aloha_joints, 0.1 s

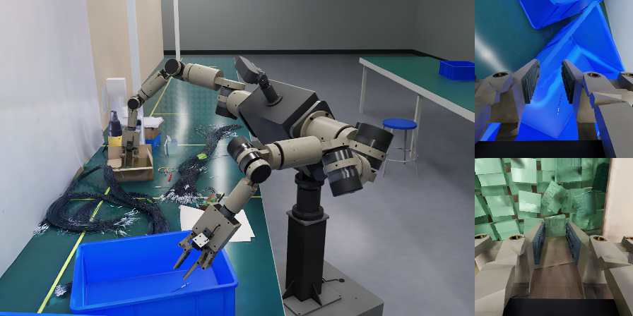R joints 50 33 99 56 -29 40 -97, 555 -723 45, 14 -5 -99, 87 -47 15, 25. L joints -60 60 40 -41 -142 60 -28, 822 476 218, 50 -29 -82, 35 -79 50, 26. Base. Head -21 66. Camera 1219 1365 859, -49 -80 -34, -85 53 0
[-1.055, 1.049, 0.706, -0.709, -2.482, 1.049, -0.483, 0.34, 0.876, 0.569, 1.736, 0.973, -0.500, 0.690, -1.686, 0.33, 0.000, 0.000, 0.000, -0.360, 1.152]

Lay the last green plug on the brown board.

[-1.055, 1.049, 0.706, -0.709, -2.482, 1.049, -0.483, 0.34, 0.893, 0.568, 1.729, 0.977, -0.508, 0.698, -1.680, 0.00, 0.000, 0.000, 0.000, -0.358, 1.153]
